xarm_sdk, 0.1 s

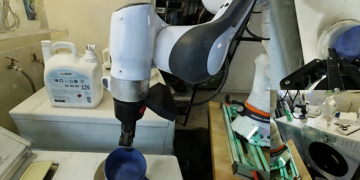R 434 469 157, -4 8 -100, -32 94 9, 3. Camera 323 689 479, 36 -80 -48, -90 -42 3
arm.set_servo_cartesian([434.4, 468.8, 156.6, 175.0, -0.5, -161.2])
arm.set_gripper_position(27)

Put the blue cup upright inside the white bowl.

arm.set_servo_cartesian([439.2, 473.6, 152.9, 176.3, -0.2, -161.1])
arm.set_gripper_position(2)
